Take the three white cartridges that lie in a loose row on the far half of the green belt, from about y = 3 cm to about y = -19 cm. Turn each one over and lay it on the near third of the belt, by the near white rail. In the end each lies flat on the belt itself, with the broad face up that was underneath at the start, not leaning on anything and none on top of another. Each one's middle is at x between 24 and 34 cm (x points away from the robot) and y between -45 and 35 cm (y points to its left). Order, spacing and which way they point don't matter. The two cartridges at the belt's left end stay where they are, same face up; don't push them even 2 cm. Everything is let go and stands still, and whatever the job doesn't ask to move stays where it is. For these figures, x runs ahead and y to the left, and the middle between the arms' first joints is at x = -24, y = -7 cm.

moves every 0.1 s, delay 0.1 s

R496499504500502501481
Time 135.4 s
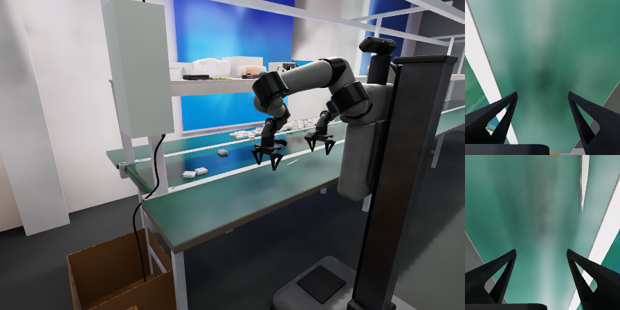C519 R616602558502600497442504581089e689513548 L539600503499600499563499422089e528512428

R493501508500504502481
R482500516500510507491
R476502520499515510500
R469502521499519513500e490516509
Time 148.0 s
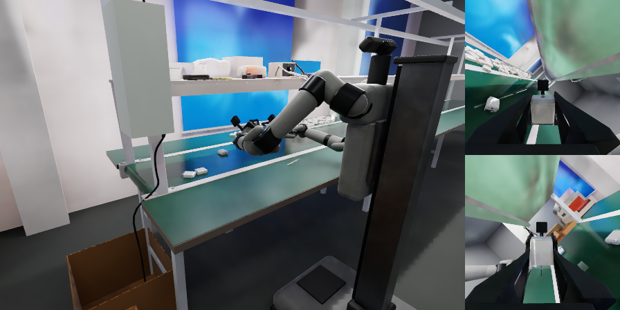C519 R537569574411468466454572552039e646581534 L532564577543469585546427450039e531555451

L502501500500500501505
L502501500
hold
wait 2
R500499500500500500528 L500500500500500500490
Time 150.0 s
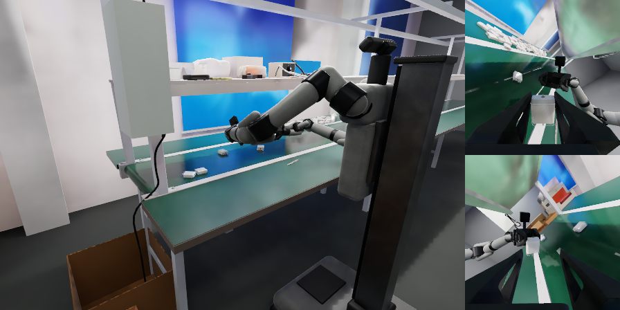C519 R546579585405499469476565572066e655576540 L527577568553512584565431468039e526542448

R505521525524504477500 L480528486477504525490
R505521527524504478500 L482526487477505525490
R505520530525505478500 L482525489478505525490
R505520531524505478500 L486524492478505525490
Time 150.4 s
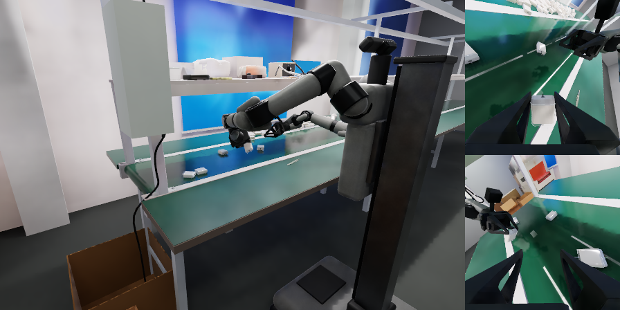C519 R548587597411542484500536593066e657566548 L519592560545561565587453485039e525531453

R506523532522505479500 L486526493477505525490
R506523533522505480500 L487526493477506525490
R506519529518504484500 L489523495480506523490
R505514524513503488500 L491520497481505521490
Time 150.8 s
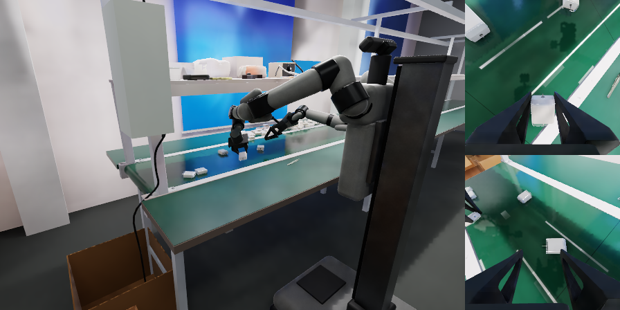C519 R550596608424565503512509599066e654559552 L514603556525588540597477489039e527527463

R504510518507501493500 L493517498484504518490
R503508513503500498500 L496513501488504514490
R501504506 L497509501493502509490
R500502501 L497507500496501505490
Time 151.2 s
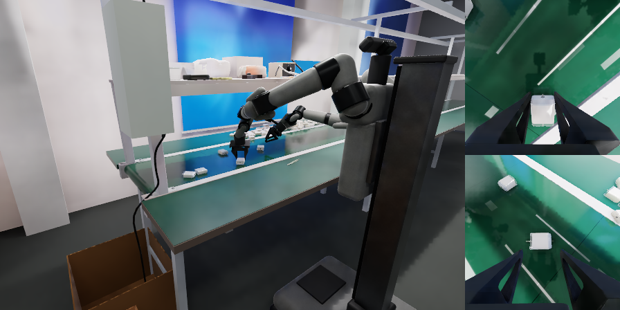C519 R552600615430570511515499599066e652556554 L513611555506598519599497486039e532527474

L497504499498500503490
L497503498
L497501499
L497500499
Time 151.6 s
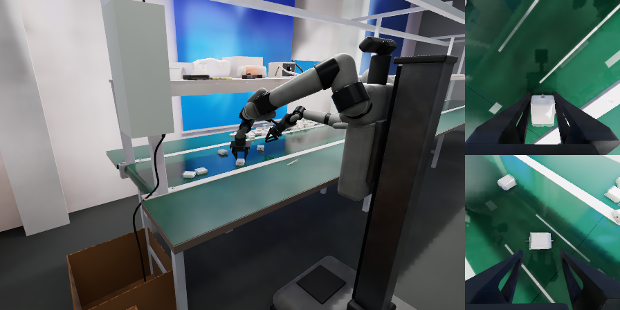C519 R551600615430570511514499599066e651556554 L512612555504598517599499486039e533527476

L497500499
L498500499
L498500499
hold
hold
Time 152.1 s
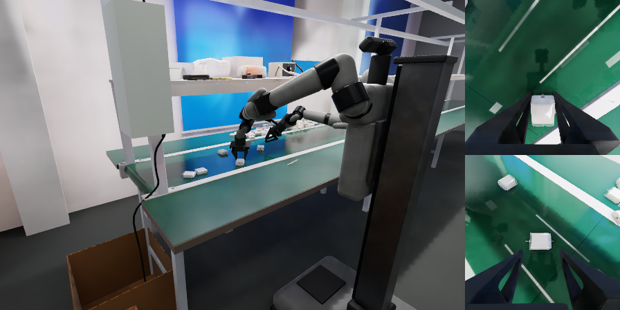C519 R551600615430570511514499599066e651556554 L512612555504598517599499486039e533527476

R498505500 L499500499500500501525
R495510501 L499500499500500500525
R491516501 L501495500500500499517
R489520500 L501489499
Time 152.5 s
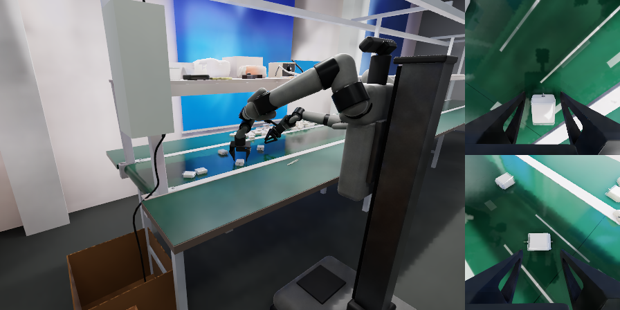C519 R550603616430570511515498599066e650557553 L511612555502598517599500486061e532527475

R489519498 L500482496511500498500
R491514498 L501477495521501496500
R494509499 L494484490517499497500
R496505499 L490493486509497498500
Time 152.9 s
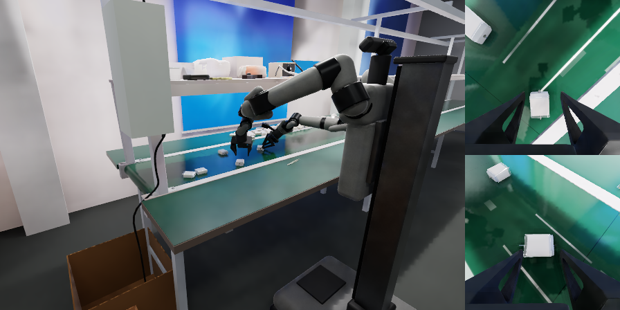C519 R547610616430570511515499599066e645558552 L512604554505594533599500484062e528526465

R498501500 L498495496506499499500
L505494504504501499500
L503496504
L502497503
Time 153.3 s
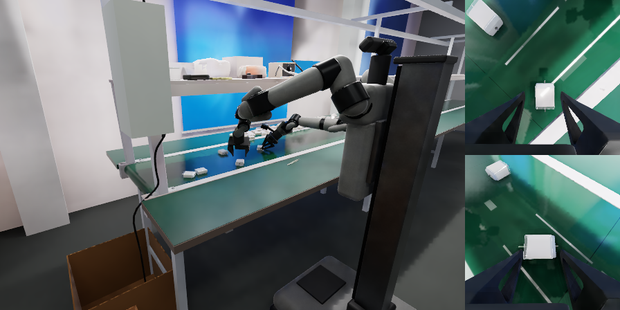C519 R547611615430570511514499599066e644558552 L510603551505592539599501486062e526525458

L502497503
L502497503
L502498502
hold
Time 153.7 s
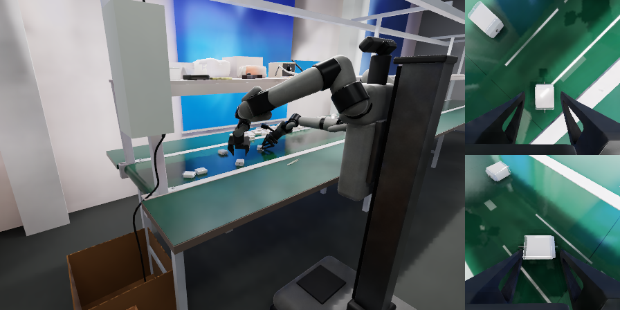C519 R546611616430570511514499599066e644558552 L510603552505592540599501486062e526525458

hold
hold
hold
R500500500500500500460 L502498501501500500528
R500500500500500500460 L503497502503501500528
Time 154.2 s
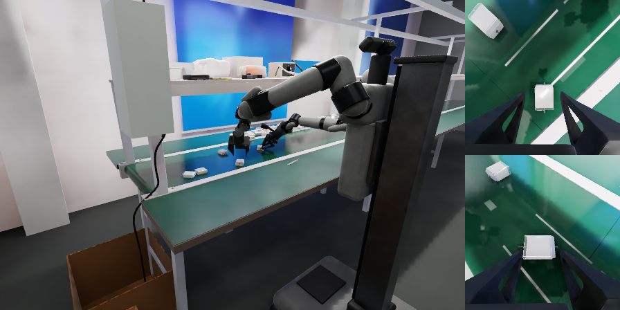C519 R546611616430570511514499599051e644558552 L511602552506591540599500486075e526525457

R500500500500500500460 L503493502507502500515
R500500500500500500460 L503490501509503501500
R501493499500500500460 L504487500513504501500
R501487498500500500460 L506484500516506501500
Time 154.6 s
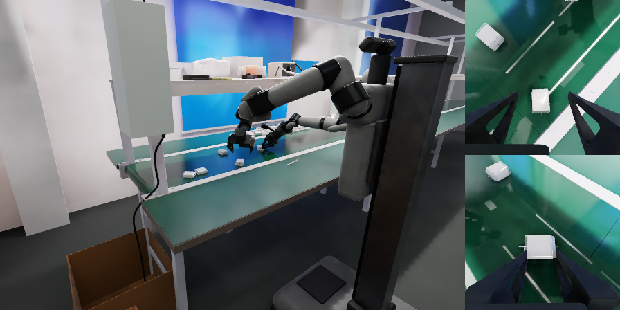C519 R547611616430570511514499599047e644558552 L513598554508586551598502481089e525525452

R501477493493499503490 L506484498519507501500
R500470488486499507490 L505484497520507502500
R499468484479498511490 L505486496520507502500
R498469481475498514490 L505485496520507502500
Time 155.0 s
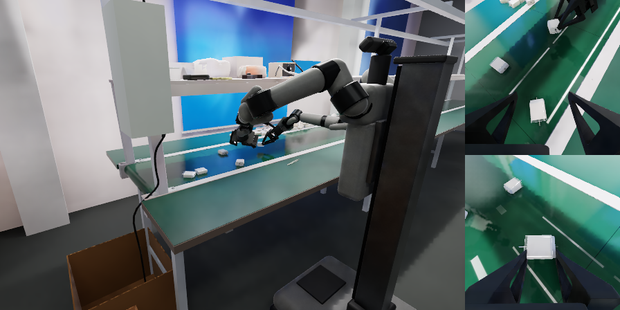C519 R546602611425566500511513599047e646557553 L518590555515567572596508472089e525524441

R497474476473498515490 L505485497521507502500
R496477474472497515490 L506486498521508501500
R495481471470497514490 L508488498521508501500
R493480470470497515490 L509489499520509501500
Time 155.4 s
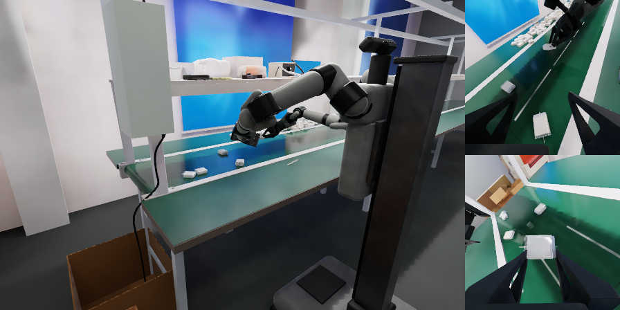C519 R544590602414544475500549587047e647558553 L521581556523540589592520466089e525527434

R493481470471497515490 L509490500520509501500
R494483469471497515490 L508491501520508501500
R493482469471497515490 L513491504520509500500
R493481468471496515490 L513492506520509501500
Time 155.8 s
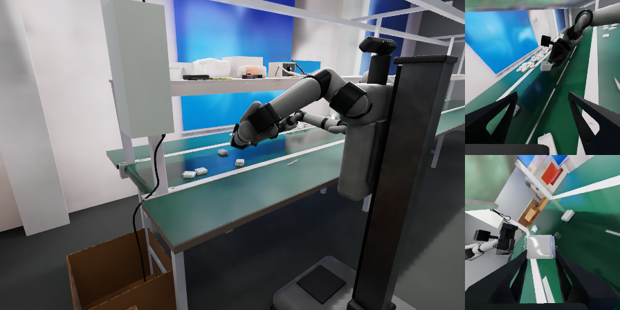C519 R541582590409512460483578561047e644563549 L524574556534511593587533464089e526535434

R493479468472496514490 L512494508517507501500
R494478470473497514490 L513496510514507500500
R495482475479498511490 L512497511509505500500
R496483478483498509490 L510498512506503500500
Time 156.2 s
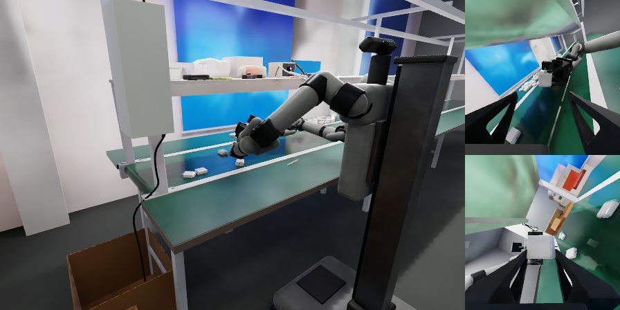C519 R538573577413476458463590525047e640571542 L529570560543488589584542465089e528547439

R498487486489499506490 L508500510503502501500
R499490491493499503490 L505502508
R501495496496500501490 L503503504
R501497499 L501503502
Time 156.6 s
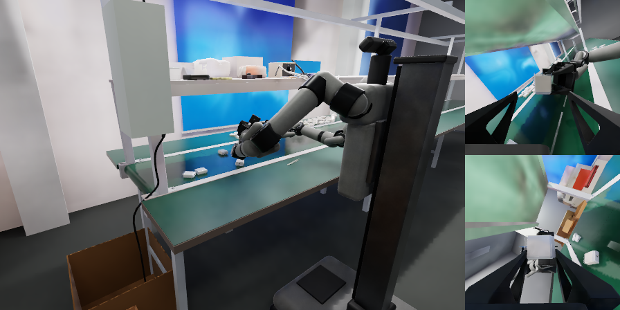C519 R537570573415467459459590515047e638575538 L531568562545484588583543466089e529551442

Re504499502 L500504501
Re504499503 L500504501
L500504501
L500504501
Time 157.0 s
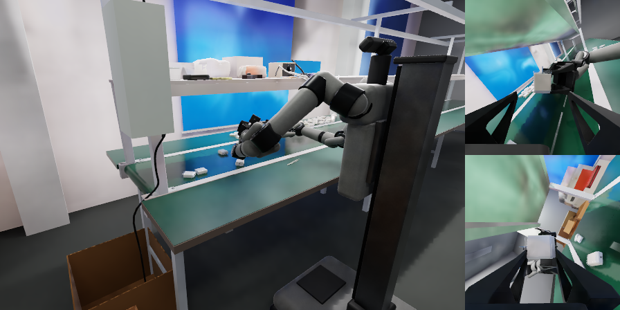C519 R538569572415466460457589514047e638576538 L531569562545484588583543466089e529551442

L500503501
L501502501
hold
hold
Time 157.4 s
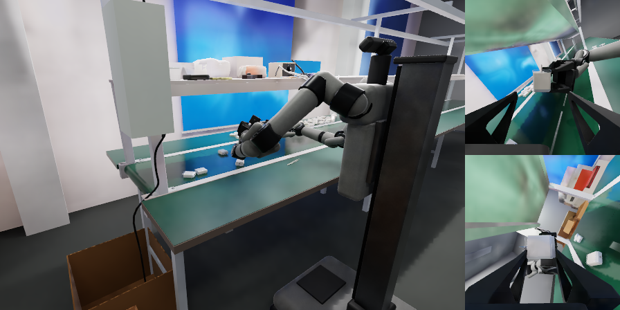C519 R538569572415466460458590514047e638576538 L531569562545485588583544465089e529551443

hold
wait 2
L505498510500500500494
L509497521500500500494
L512492527501500500489
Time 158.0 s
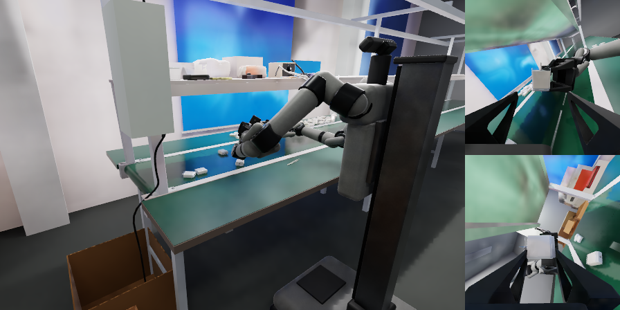C519 R538569572415466460458590514047e638576538 L533570566545487588583543464083e529552445

L512490527501500499489
L507492519501500499489
L504494512501499500489
L500497505500499500489
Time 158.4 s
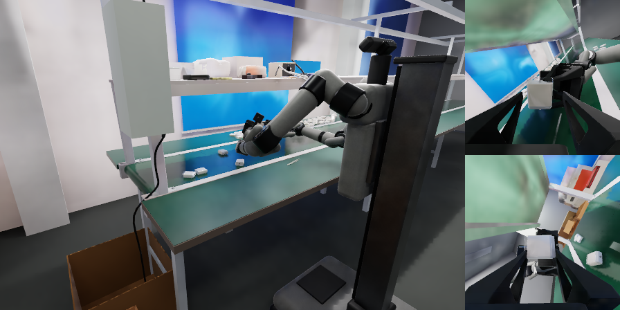C519 R538569572415466460458590514047e638576538 L537568574546486588583543463067e531554451

L498497502501499500489
L498497501501499500489
L498497500501499500489
L498496500501499500489
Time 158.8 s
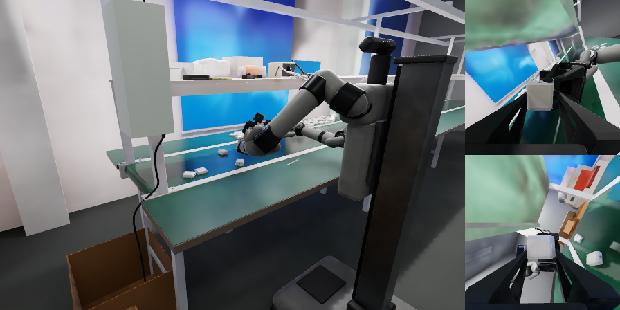C519 R538569572415466460458590514047e638576538 L537569574545487588583543464047e531554451

L499497500501500500489
L500498500500500500489
L500500500500500500489
L500499500500500500494
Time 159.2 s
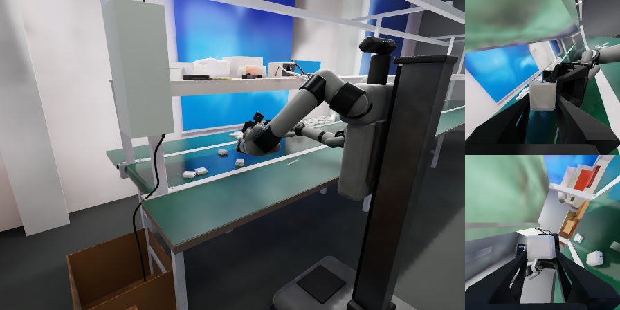C519 R538569572415466460458590514047e638576538 L536568575545487588583543465040e531554451

R500500500501500500521 L500499500500500500462
R500500500501500500521 L500499500500500500461
R500500500500500500519 L500500500500500500462
hold
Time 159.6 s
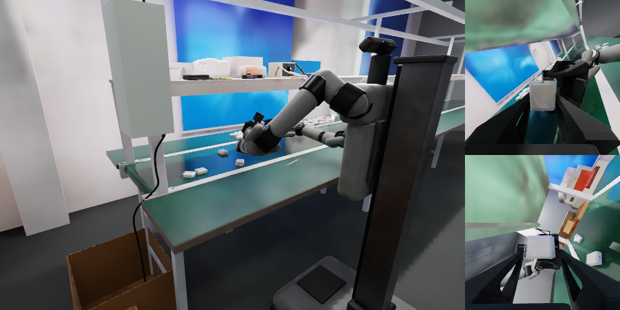C519 R538569573415466460458590514066e639576538 L536568575545487588583543465039e531554451

hold
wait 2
R505502502 L497503496499500500490
R510504505 L495506491497500501490
R521506512502502501500 L492515486488500505490
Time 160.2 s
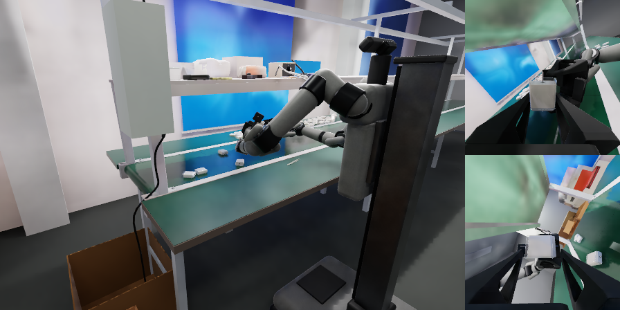C519 R539569573415466460457589514066e640576538 L536569574544488589583544465039e530552450

R530508517504504501500 L492520484480501508490
R533505523510511501500 L489524485474501511490
R532502526516517502500 L488526486471500512490
R527499523517518502500 L491527487470500512490
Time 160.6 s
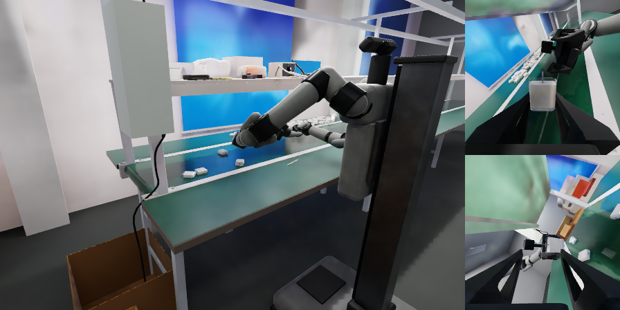C519 R550569580412467465456586527066e647578537 L532579568544521587578540451039e526542445

R523500521516518502500 L493527489470501512490
R520500518513515502500 L493528492470501513490
R518501515510511501500 L495528494470501513490
R513502511506507499500e513502497 L499528497471502512490
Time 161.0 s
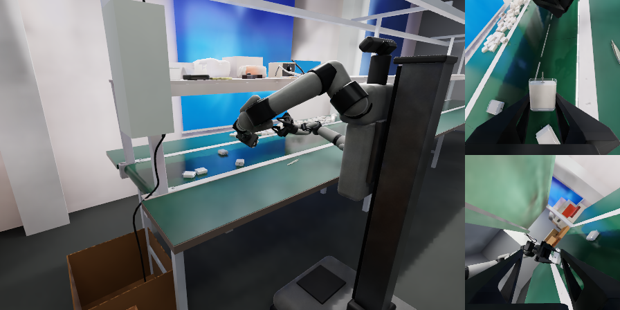C519 R558567588408468478462575553066e654584532 L528592563536564568572527436039e525530448

R509501507504504500500 L496529497470501512490
R505501504 L497528497472501512490
R503501501 L501524500475502510490
L503520502480502508490
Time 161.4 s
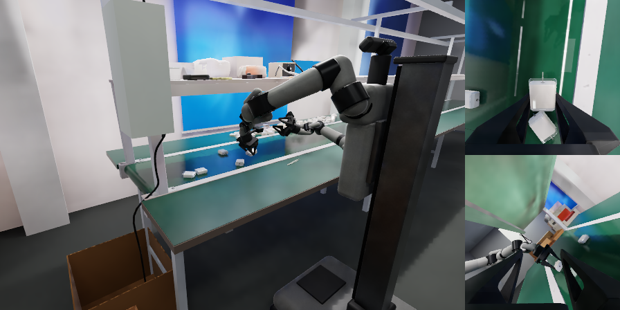C519 R561567591406470482465573559066e657584531 L525604560523591534568509427039e527527461

L503516502484501507490
L503512501490500504490
L502509501495500501490
L501506499
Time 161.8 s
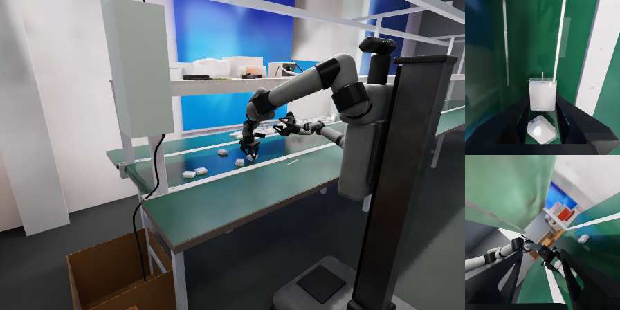C519 R561568591406470482465573559066e658584531 L527610562516597515567500426039e531527473

L499504497
L500503497
L500503497
L500503498
L500503498
L499503498
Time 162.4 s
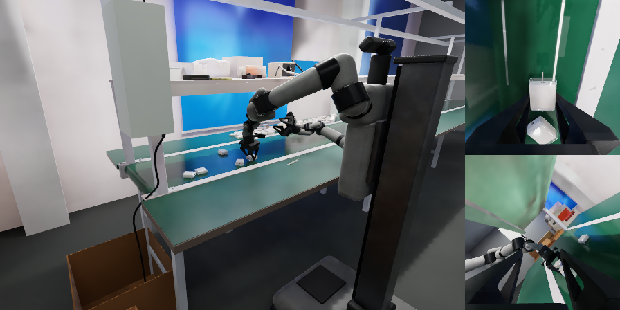C519 R561568591406470482465573559066e658584531 L526611561516598515567500426039e532527474

L500502499
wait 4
L500500500500500500525
L500500500500500500525
L500500500500500500522
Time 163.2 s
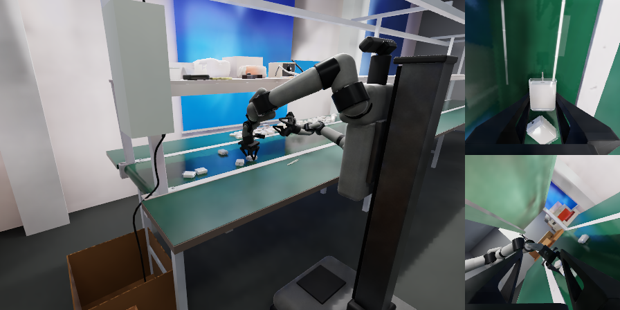C519 R561568591406470482465573559066e658584531 L526611561516598514567500426050e532527474

hold
hold
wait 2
L500496500502498500500
L499491501503496500500
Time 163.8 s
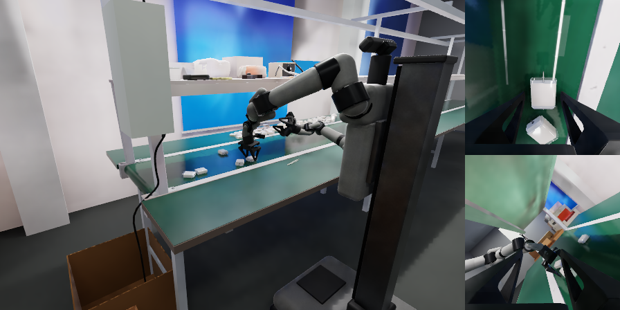C519 R561568591406470482465573559066e658584531 L526611561516598514567500426062e532527473

L497486504508487500500
L495484506512479499500
L491483507515473498500
L488486505516469498500
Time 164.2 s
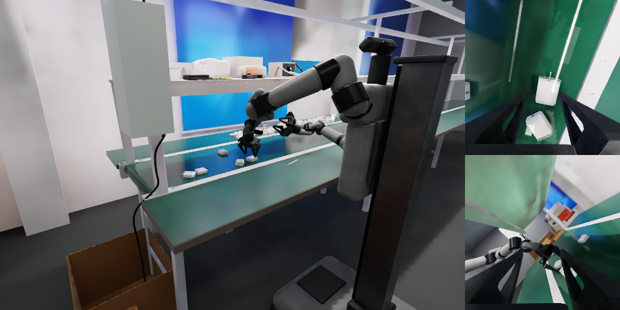C519 R561568591406470482465573559066e658584531 L524606563511595529582508443062e530529469

L488490505516468498500
L489493506516469498500
L489496507516469497500
L489498507516469497500
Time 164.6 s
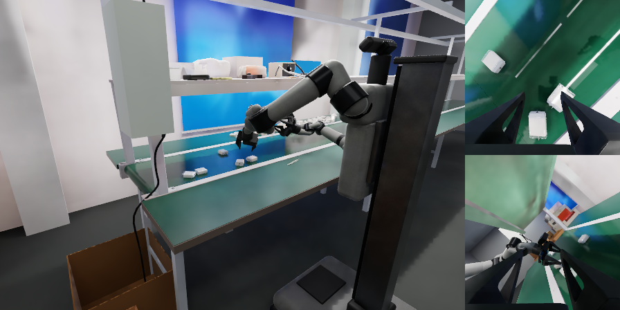C519 R561568591406470482465573559066e658584531 L516599567490583555599516495062e531546463

L491500510516469497500
L492500513516470496500e558587518
L488500516517470496500e578587531
L492507516518470494500e585563540
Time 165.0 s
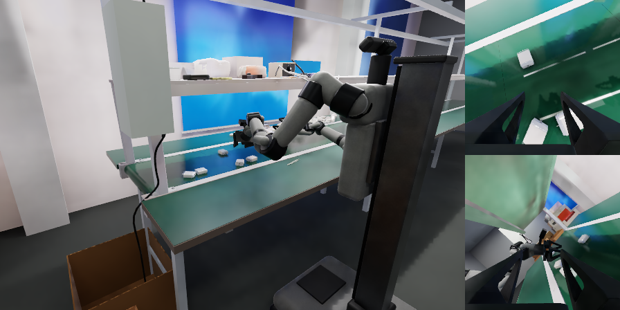C519 R561568591406470482465573559066e658584531 L508596571466571562592513536062e541567465

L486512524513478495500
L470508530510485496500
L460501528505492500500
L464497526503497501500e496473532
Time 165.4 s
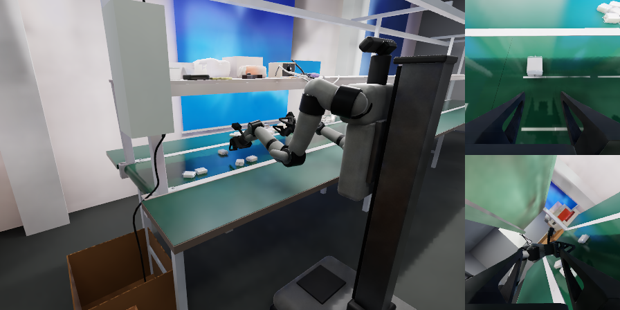C519 R561568591406470482465573559066e658584531 L500603580453564561579500561062e560577480

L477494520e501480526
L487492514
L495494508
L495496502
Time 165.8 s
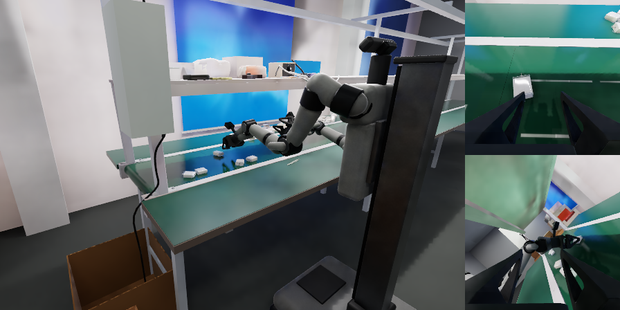C519 R561568591406470482465573559066e658584531 L492602587452563561579500562062e559570488

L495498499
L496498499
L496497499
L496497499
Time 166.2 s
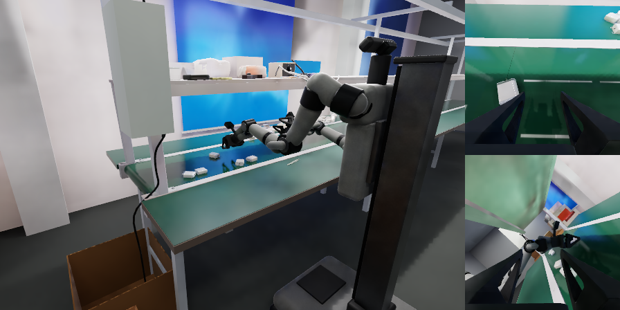C519 R561568591406470482465573559066e658584531 L492602588452563561578500562062e559569489

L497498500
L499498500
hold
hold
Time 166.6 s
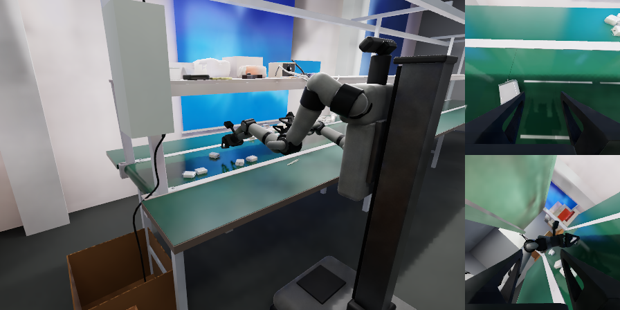C519 R561568591406470482465573559066e658584531 L491601588451562561578500562062e559569489

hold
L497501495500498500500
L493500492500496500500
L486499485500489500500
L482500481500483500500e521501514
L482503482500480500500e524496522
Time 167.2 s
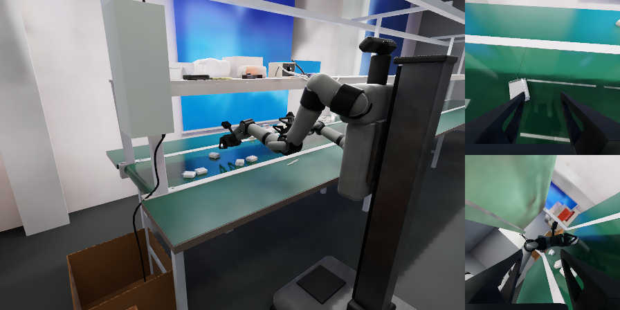C519 R561568591406470482465573559066e658584531 L486601583445562556571500570062e560569490

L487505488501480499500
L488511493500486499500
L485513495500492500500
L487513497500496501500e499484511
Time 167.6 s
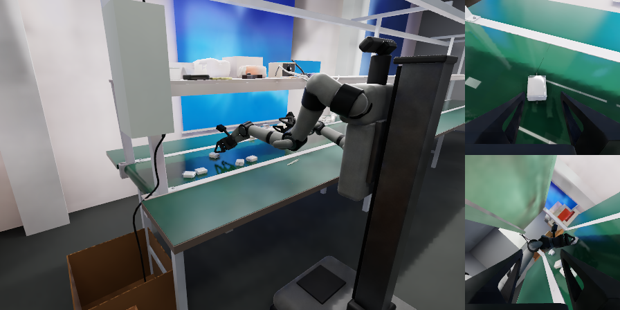C519 R561568591406470482465573559066e658584531 L479605578434562542553499585062e565565497

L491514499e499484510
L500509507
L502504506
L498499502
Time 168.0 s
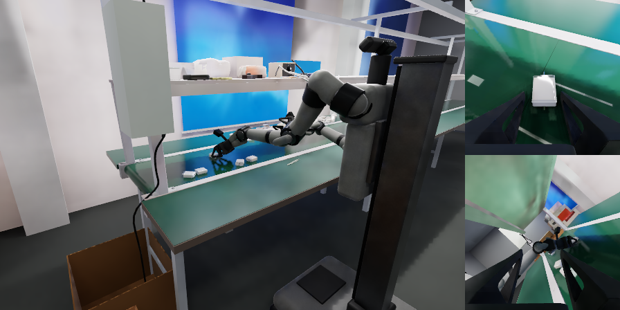C519 R561568591406470482465573559066e658584531 L476610576432562539550500587062e564561499

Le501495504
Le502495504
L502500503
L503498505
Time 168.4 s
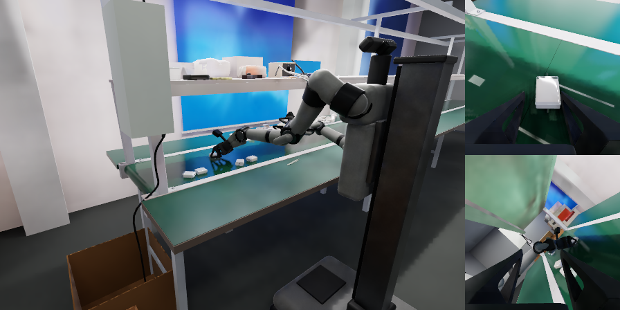C519 R561568591406470482465573559066e658584531 L475611576432562539550500587062e564560500

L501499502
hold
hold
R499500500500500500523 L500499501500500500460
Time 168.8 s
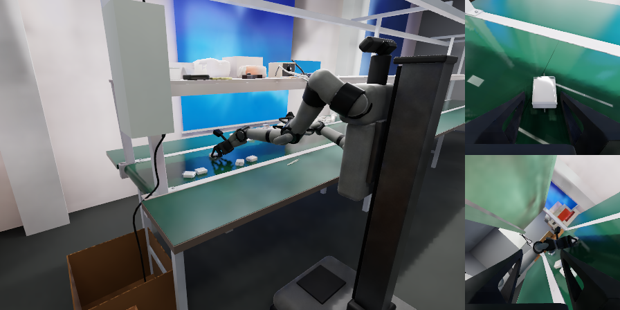C519 R561568591406470482465573559066e658584531 L475611576432562539550500587062e564559500

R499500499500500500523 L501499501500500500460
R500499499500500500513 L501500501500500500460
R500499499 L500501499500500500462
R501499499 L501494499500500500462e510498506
